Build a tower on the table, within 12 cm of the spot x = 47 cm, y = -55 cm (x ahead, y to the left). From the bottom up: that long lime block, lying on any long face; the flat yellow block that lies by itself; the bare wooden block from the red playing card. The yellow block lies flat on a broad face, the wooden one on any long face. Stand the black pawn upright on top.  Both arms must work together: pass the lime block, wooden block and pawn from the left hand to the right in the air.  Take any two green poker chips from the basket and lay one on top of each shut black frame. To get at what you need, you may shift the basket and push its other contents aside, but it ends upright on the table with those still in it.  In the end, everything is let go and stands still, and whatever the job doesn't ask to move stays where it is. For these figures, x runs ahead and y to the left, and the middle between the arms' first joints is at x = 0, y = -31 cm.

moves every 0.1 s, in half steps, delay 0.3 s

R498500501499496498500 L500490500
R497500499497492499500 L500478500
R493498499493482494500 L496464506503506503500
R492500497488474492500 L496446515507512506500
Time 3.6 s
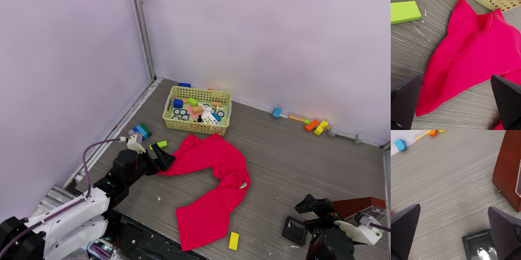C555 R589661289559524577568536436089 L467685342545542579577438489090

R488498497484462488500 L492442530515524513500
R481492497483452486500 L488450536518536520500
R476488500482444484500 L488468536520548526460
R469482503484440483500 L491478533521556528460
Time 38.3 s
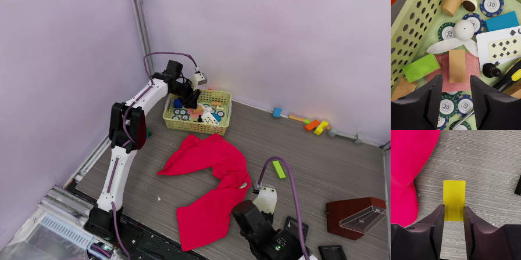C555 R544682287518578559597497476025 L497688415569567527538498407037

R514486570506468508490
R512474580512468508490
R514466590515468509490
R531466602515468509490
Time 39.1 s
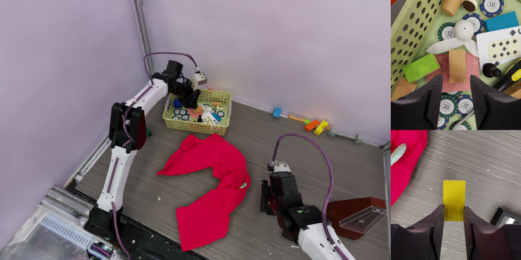C555 R560686304508582556599497490025 L497688415569567527538498407037

R531468585516476506490
R528468582516474506490
R527468584516472506490
R535466594516472506490
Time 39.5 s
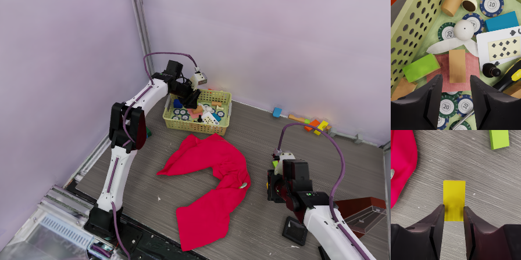C555 R567686313503583556600498498025 L497688415569567527538498407037

R549472594513472505490
R546474587511470506490
R532474571511472506490
R523486560511474506490
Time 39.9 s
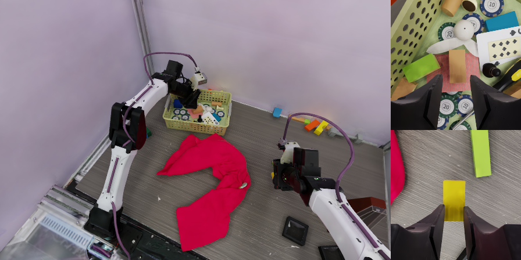C555 R573686323498582557600499505025 L497688415569567527538498407037

R515494548509476505490
R511496543509480505490
R508500538511484504490
R504498529511486506490
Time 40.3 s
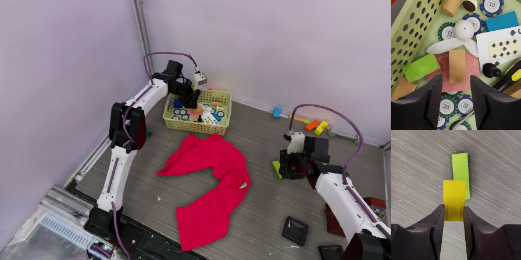C555 R579687331494582557599499512025 L497688415569567527538498407037

R502494528513488505490
R500496529515488504490
R500496529515490504490
R501494526515490504490
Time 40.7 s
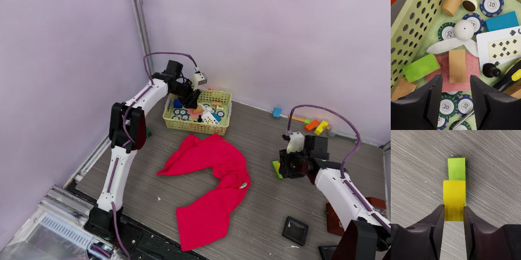C555 R580691333492583555599500515025 L497688415569567527538498407037

R498498521513490505490
R499504518511492506490
R498504516511492506490
R498500516510492507490
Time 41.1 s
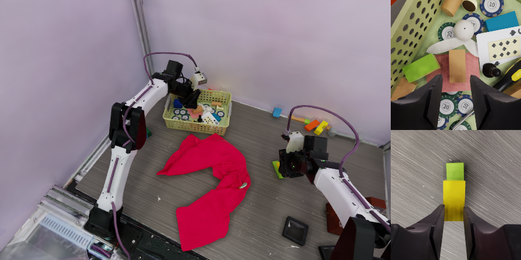C555 R581692334492582557599499516025 L497688415569567527538498407037

R497494517511492506490
R497488519511492506490
R497488519511492506490
R497488517511492506490
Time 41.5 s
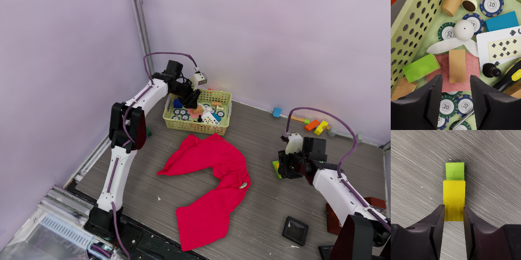C555 R581694334491582557599499516025 L497688415569567527538498407037

R498490514509492505490
R498492510506494504490
R496496506
R497498503
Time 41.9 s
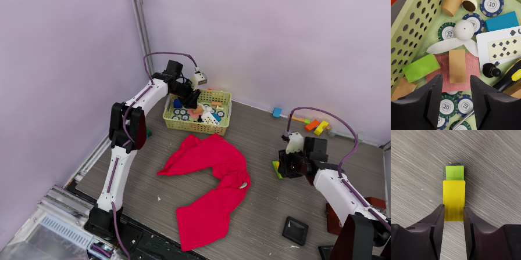C555 R581693335489580559598500518025 L497688415569567527538498407037

hold
hold
hold
hold
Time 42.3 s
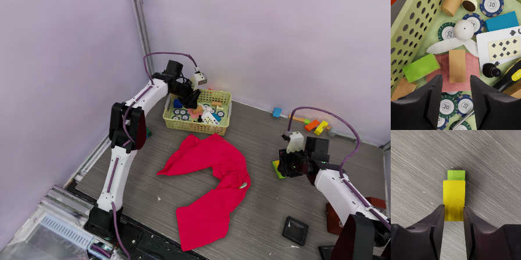C555 R580693336487579560598501520025 L497688415569567527538498407037

L502504499499500503500
R503500501 L502508499497498503500
R503504501 L502520499496498506500
R503506501 L499536498493496510500
R503506501 L498540496493498510500
R503506501 L499544494493498508500
R503508501 L503538492494500507500
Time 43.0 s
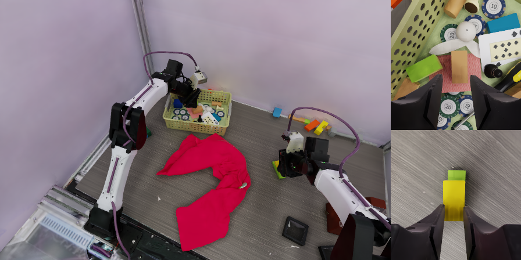C555 R580693336486579560598502520025 L496687416568567528539500408037

R503510501 L503532492495500504500
R502512499 L503532492
R503514497 L503538492
R503516497 L503544492
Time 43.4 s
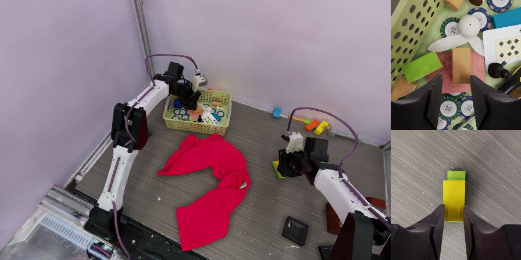C555 R580694336487579560598501520025 L496691416566569528539499408037

R502518495 L503544492
R503518492 L503540492
R503518492 L503536492
R503514492 L502538490495500504500
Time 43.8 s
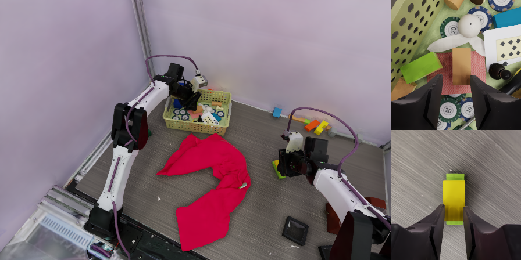C555 R580694337487578561598501520025 L496693416567569528539499408037

R503512492 L501536488495500504500
R501512493 L501536487494500505500
R500510491 L500536485492500506500
R501510493 L499536483492500506500
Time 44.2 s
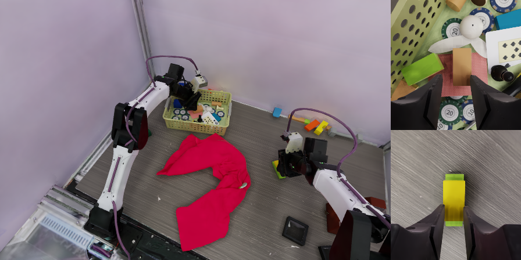C555 R581695337487578561598501520025 L497693417567568529539500408037

R502506495 L497536484492500506500
L497536484492500506500
L494534481490500507500
L491534480488498508500
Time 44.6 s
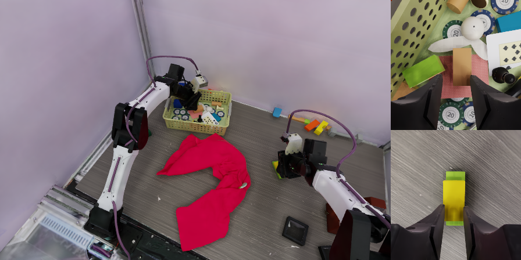C555 R581697336487579560598501520025 L497693417568567530539501408037

L491534480488498508500
L491534480488498508500
L491530480488498508500
L491526480488498508500
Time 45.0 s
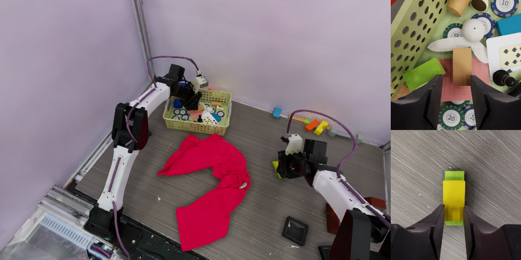C555 R581697336487579560598501520025 L498693418568567530539502408037

L490514478488498508500
L491502480488498508500
L489492481488498508500
L489480481488498508500
L490476487492498506500
L492470497
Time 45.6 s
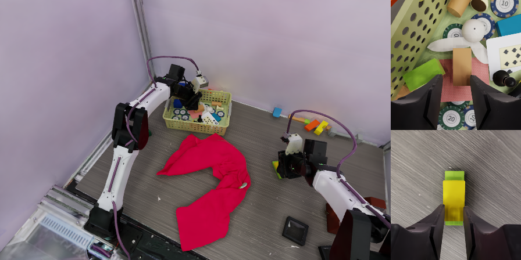C555 R581697336487579560598501520025 L498693416567569528539500408037

L497468503
L499468507
L502468510
L502468510505500496500
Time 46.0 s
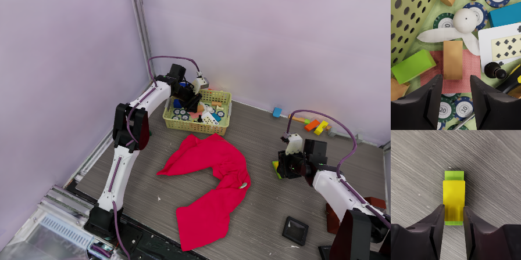C555 R581697336487579560598501520025 L496694414564572525539497408037

L503468512505500496500
L503470512505500496500
L502474510505500496500
L500484504
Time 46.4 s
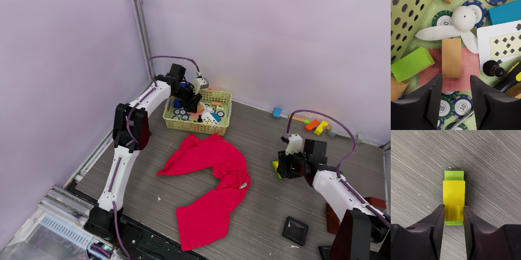C555 R581697336487579560598501520025 L496693414564573525539497408037

L498494501
L500494500
L502494499
L504494500
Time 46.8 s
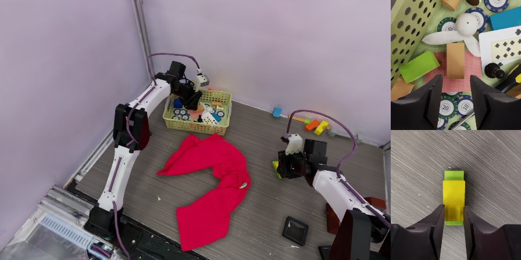C555 R581697336487579560598501520025 L497691415565572526539498408037

L504494498
L504494498
L502494499
L502496499
L503496501
L501496502
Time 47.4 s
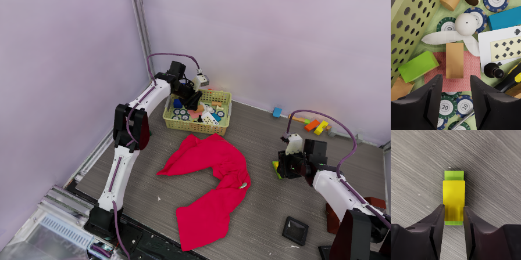C555 R581697336487579560598501520025 L497691415565571526539498408037

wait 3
L501500502500500500505
L500504500500500500505
L502514499
L502526499
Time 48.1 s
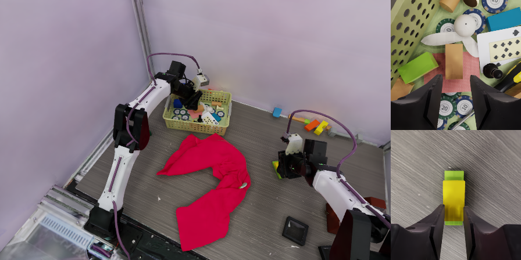C555 R581697336487579560598501520025 L497690415566571526539498408038

L502534499
L500540500498502501500
L499546498
L499546498
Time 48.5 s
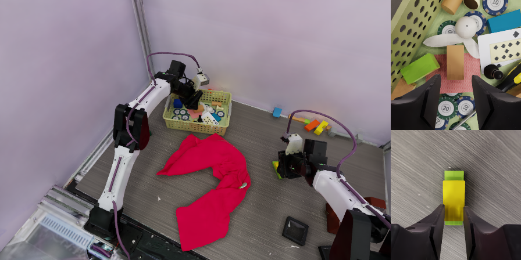C555 R581697336487579560598501520025 L497690416566570527539499408042

L501552497
L499554498
L498554496495502502500
L498552496
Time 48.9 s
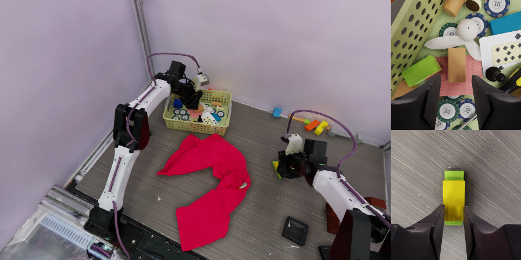C555 R581697336487579560598501520025 L498690416567569527539499408042

L498544496
L498540496
L498540495
L498538495
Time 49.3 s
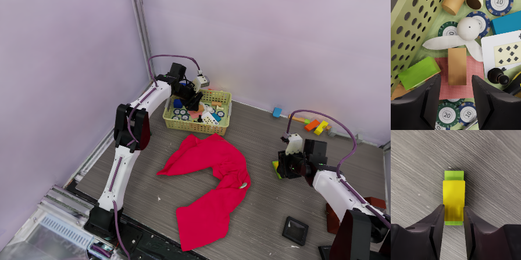C555 R581697336487579560598501520025 L498693416567569527538499408042

L498538495
L498538495
L498536495
L498526495
L498512496
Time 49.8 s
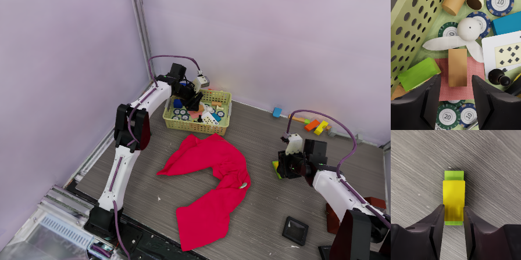C555 R581697336487579560598501520025 L498695416567570526538498408042

hold
L502490504
L501490502
L501490502
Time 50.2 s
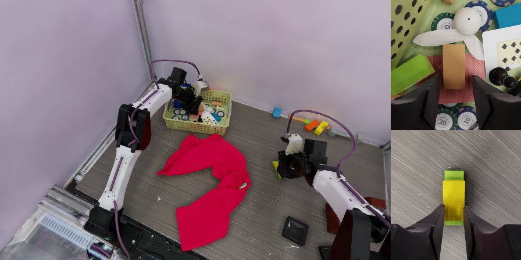C555 R581697336487579560598501520025 L498699415566571525538496408042

L499490503
L499492503
L499492503
L501492502
L500492500
L500492500
L500492500
L500492500
L500492500
L500492500
L501492502
L500492500
L500492500
L501494502
R500500500500500500516 L500494500502500499472
R500500500500500500516 L501494502502500499472
R500500500500500500514 L500494500500500500479
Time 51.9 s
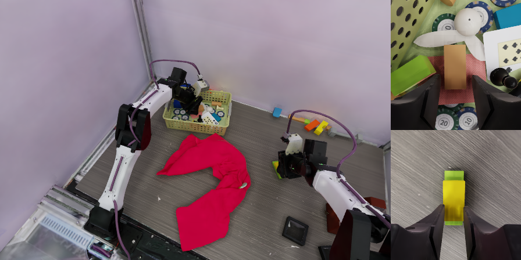C555 R581697336487579560598501520025 L498699415566571525538497407042

L501494502500500500492
L499494503503500501492
L501494502503500501492
hold
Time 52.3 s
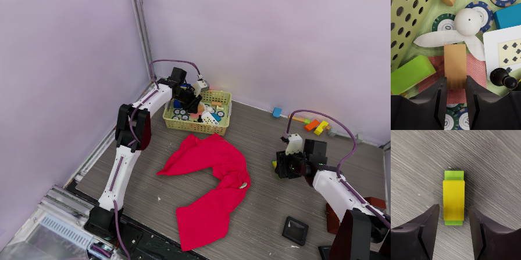C555 R581697336487579560598501520040 L498699415566571525538497407023

R499490498 L498484501502498499490
R500480496 L497472503503498497490
R501452493 L496438502505498491490
R500422491 L500404500508500483490
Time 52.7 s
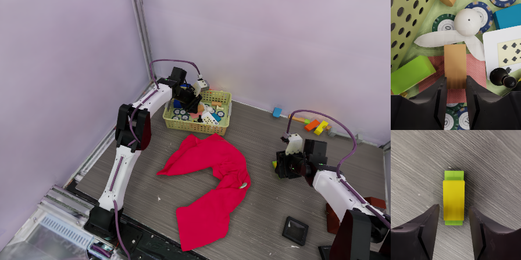C555 R581697336487579560598501520040 L498698415566571525538497407024

R503386497 L501368497509500476490
R507354506510500498500 L498348496509500472490
R502360510511500500500 L494362492505500472490
R496388502505500502500 L494384487502500475490
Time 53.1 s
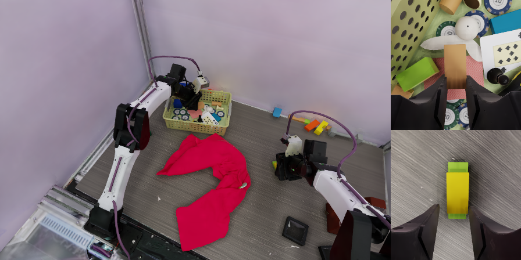C555 R580692334486581557598503520040 L499685416570565528537501407024

R477426497497498512520 L501424469502510479490
R461450496492496521520 L511454451502518484490
R442454502491492533515 L520480427505530487490
R426460507488492541500 L529496417512538488490
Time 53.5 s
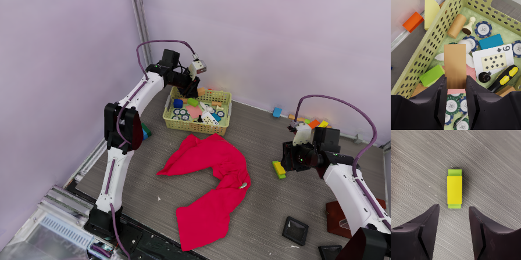C555 R580678335486580559598502520052 L499667414577556530535502406024

R434476505488494536500 L530504434514534492490
R429484503485492540500 L534500434517536490490
R423482499483492540500 L542496428522540490490
R430476505489492538500 L538500428517538490490
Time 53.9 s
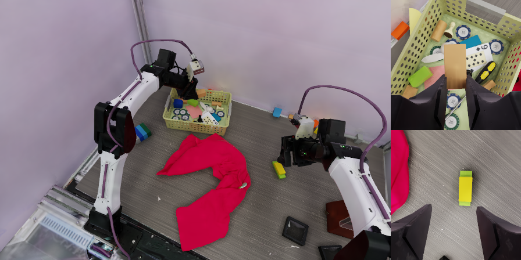C555 R576672337476579557597514521059 L499665404582553522525501403024

R426472507489492538500 L538498419520542491490
R423472504488492541500 L538496419521544488490
R430472505489492538500 L532504424517540490490
R425472505488492541500 L535506416517542490490
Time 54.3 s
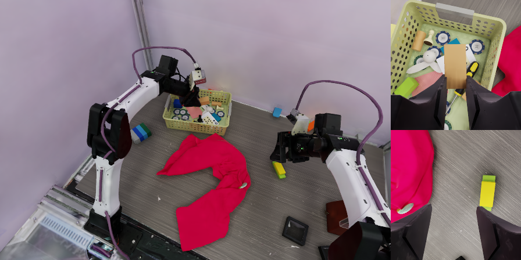C555 R567670337462578551593530523059 L504663393587549511507510401024

R425470503486492541500 L535506412517544490490
R429470503487492539500 L532508420516540491490
R425468505488490541500 L533506413516542491490
R422468502484490542500 L530510405514542492490
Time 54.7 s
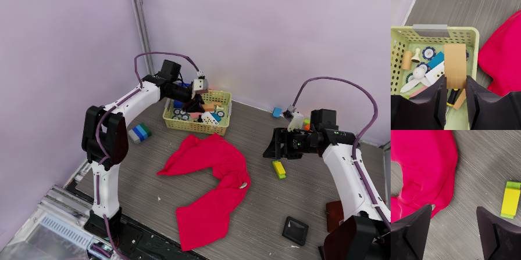C555 R560668339450573546586545523059 L508662382589545499489520403024

R431468502487492539500 L523516411509538496490
R426466502486492541500 L525518403509540496490
R425464499484490542500 L528516400509544496490
R431464502487492539500 L520520408505538496490
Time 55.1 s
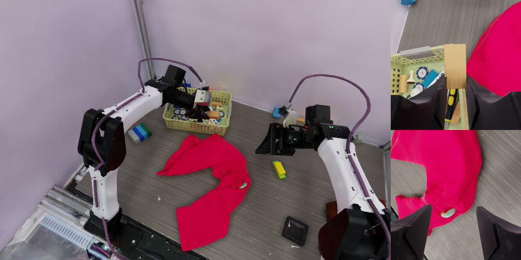C555 R552665340438567541578558523059 L512661371589543488473531409024

R428464501488490541500 L522520407505540496490
R431466498487490539500 L517522411503536497490
R435464501489492538500 L515520416503534497490
R448468501490492531500 L509522428499528498490
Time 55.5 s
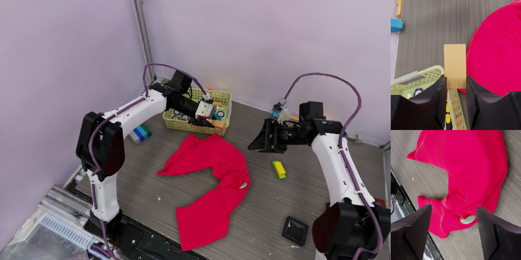C555 R546663341430561536570568522059 L516660362588543477460538417024

R452470500491494528500 L507520438497524499490
R458470504494494527500 L504520446496520500490
R460472503494494525500 L505522447494518501490
R462474504495492524500 L505520447492518501490
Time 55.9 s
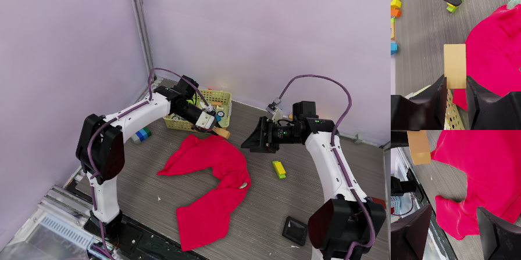C555 R539661341422554532561577519059 L519660354585543469450544425024

R465478505496492521500 L504520450492516501490
R469478505497494519500 L500520456490514502490
R469476503497494519500 L502518460490512502490
R469474505499494518500 L502518460489512500490
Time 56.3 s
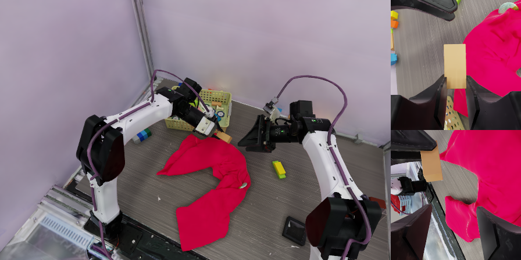C555 R536660341418549530555582517059 L520660349582544464445547431024

R471476504501494517500 L503516462489512500490
R476478504502494514500 L500516465489510500490
R479480503501494513500 L498516470487508501490
R481484502501494513500 L497516475487506501490
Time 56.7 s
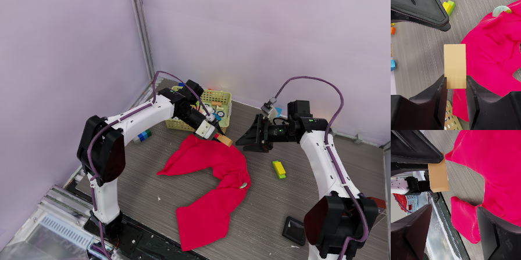C555 R534658342416546529552584516059 L521660347581544462442548434024

R483484501500494511500 L497516475487504501490
R483484501500494511500 L498516477487504501490
R484486503502496510500 L497514479488504503490
R485488500501496508500 L500510485492502501490
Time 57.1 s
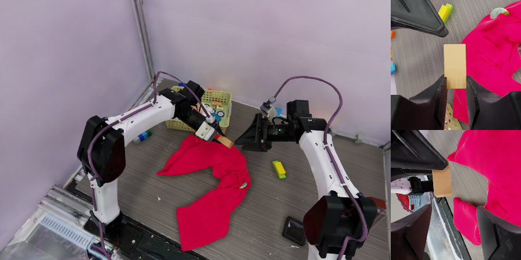C555 R534658342415545529551585516059 L521660346581544461442548435024

R490490498501498506500 L500508491494502501490
R495494498 L501508497
L501506502
L500506504
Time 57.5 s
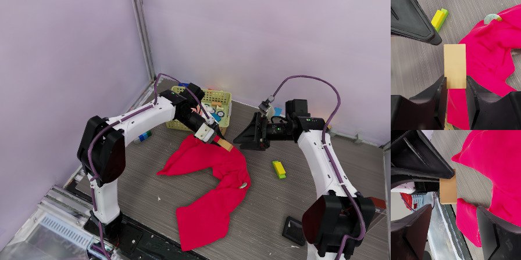C555 R532656342413542527547586517059 L520661343580543457440545434024

L500506504
R504502498 L500506504
R504502498 L500506504
R504504498 L500504504
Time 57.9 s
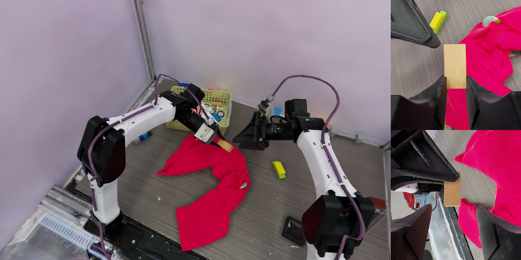C555 R531656342413541527546587518059 L520661343580542457440545433024

R504502498 L502504504
R501502497 L500504504
L502504504
L502502504
hold
R503496501
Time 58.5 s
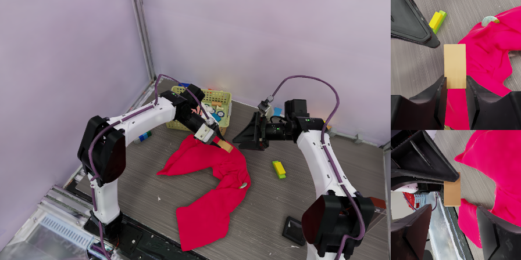C555 R531657342413541527546587517059 L520662343580542456440544433024

R503496501 L502498504
R503496501 L502498504
R500496500
hold
R497498499 L501496502
R495500498503500501500 L501496502
R490502498505500502500
R488504497506500504500
R486492498509500505500
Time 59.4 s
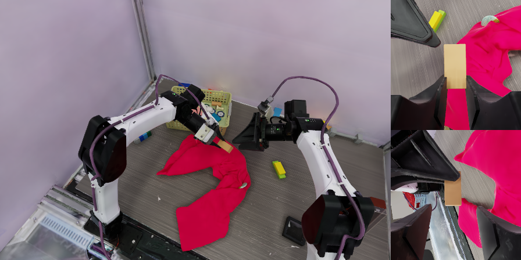C555 R531657342413541527546587517059 L521662343580542456440544433024

R485480500512498503500
R487472501512498503500
R489472500511498504500
R490478498508498503500
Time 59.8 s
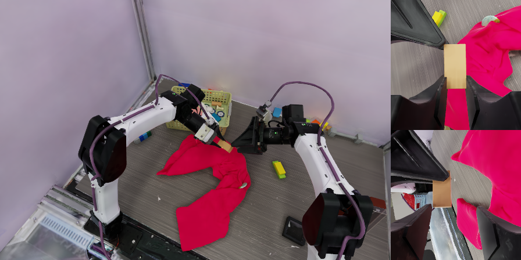C555 R530661342413540527545588516059 L521662343580542457440544433024

R489482496506498504500
R484484494505498502500
R481484493505498502500
R477484493505498502500
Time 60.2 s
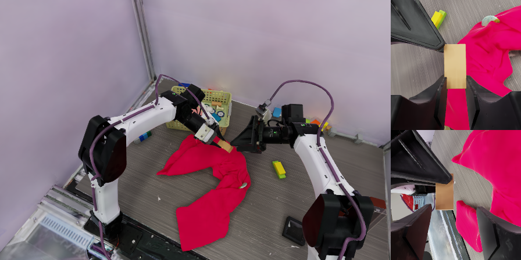C555 R530661342413540528545587517059 L521662343580542457440544433024

R476486495507498501500
R483486497507498501500
R484486498507500501500
R485488500507500501500
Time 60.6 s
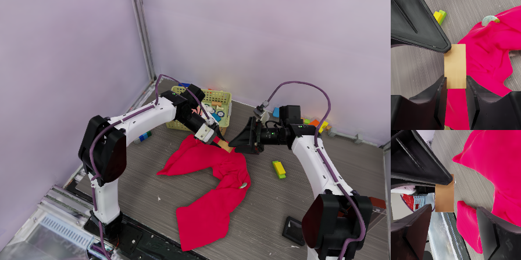C555 R527661341412539527545588517059 L521662343580542457440544433024

R485488500
R485488500506500499500
R489486500506500499500
R493486499
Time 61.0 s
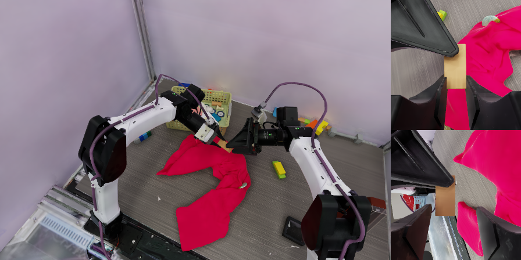C555 R525662341412539527544588518059 L521662343580542457440544433024

R496484500
R497484499
R497484499
R497484499
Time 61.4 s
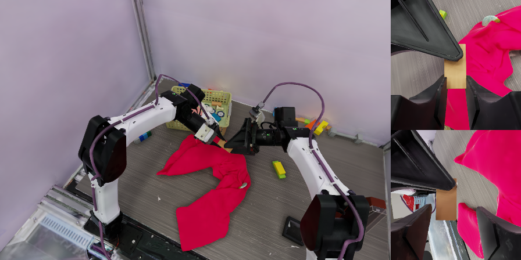C555 R525662341412538527544588518059 L521662343580542457440544433024

R497486499
R498490501
hold
R501506502
